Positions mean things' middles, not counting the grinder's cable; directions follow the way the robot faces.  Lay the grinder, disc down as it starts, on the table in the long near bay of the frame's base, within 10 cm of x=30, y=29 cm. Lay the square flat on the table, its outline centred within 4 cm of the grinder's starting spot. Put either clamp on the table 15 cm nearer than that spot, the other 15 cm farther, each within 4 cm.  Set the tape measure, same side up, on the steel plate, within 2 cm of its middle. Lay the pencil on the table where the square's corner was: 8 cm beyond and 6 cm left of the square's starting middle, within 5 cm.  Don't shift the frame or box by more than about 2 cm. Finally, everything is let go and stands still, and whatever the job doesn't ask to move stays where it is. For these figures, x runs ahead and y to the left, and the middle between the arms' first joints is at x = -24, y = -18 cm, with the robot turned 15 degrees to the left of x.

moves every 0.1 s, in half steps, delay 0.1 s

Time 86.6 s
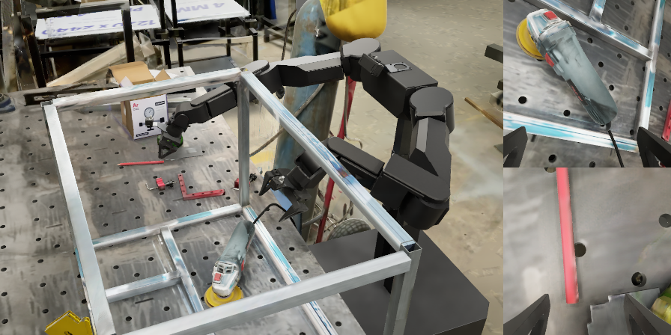C535 R422785690449586502502499600072e510724724 L517746554438578494444461573089e614716533

R513474527500528509528
R512488533501532507512
R509492540501534507500
R509492540499534506500
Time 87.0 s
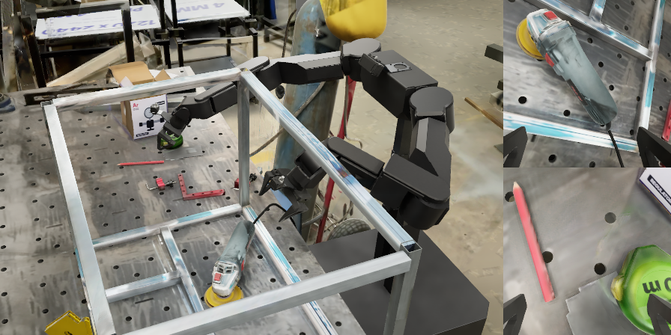C535 R425783698447583517527498596099e510723728 L517746554438578494444461573089e614716533

R509494539499534506500
R507494530499530506500
R503494520498520504500
R502494514498516504500
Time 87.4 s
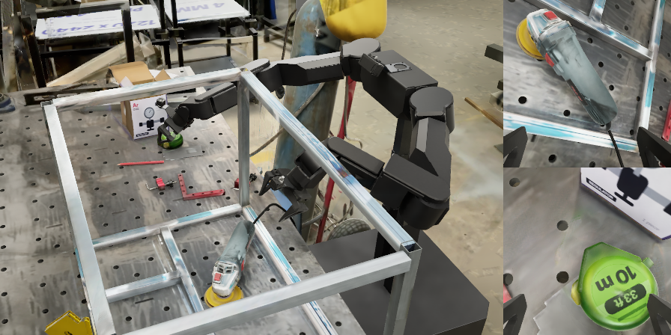C535 R427783707448580530547498588099e511725728 L517746554438578494444461573089e614716533

R502494514498518504500
R502496514499516502500
R503496513499514502500
R502496510499512502500
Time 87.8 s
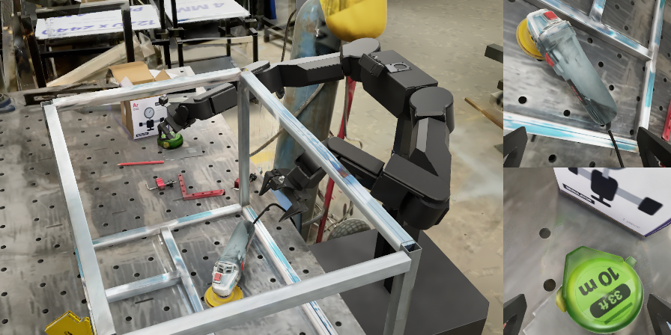C535 R428782711450579536556498583099e511726727 L517746554438578494444461573089e614716533

R501496507497512501500
R501496507496512503500
R501496507496512503500
R502498505497508501500
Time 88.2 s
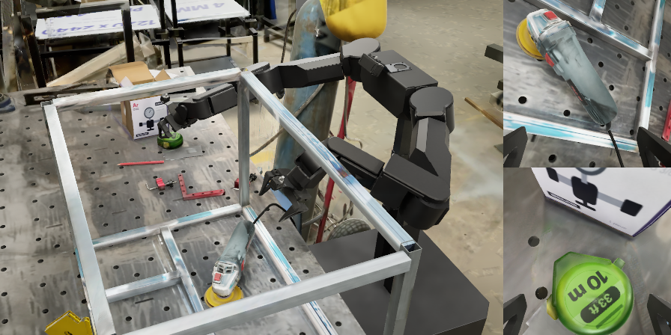C535 R428782713452578539562499579099e511727727 L517746554438578494444461573089e614716533

hold
R498494495
R498494495
R498494495
R497494496
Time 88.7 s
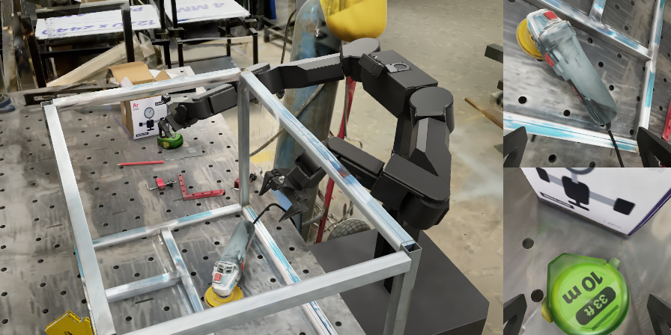C535 R429783713453579540564499577099e511727727 L517746554438578494444461573089e614716533

R496494498
R498496499
hold
hold
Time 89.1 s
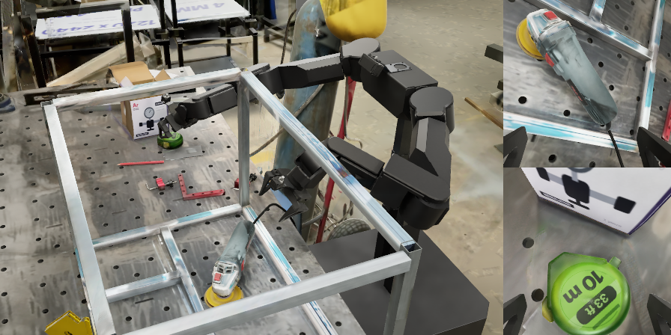C535 R429783713453579540564500577099e511727726 L517746554438578494444461573089e614716533

R498496499
hold
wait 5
R497512501500498500500
R496526503500496500500
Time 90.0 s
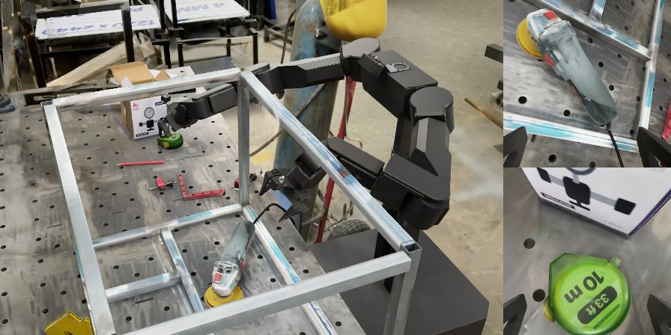C535 R428782713452578539563500577099e511728726 L517746554438578494444461573089e614716533

R500540504
R504550506502498496500
R505548507
R503536508502498496500
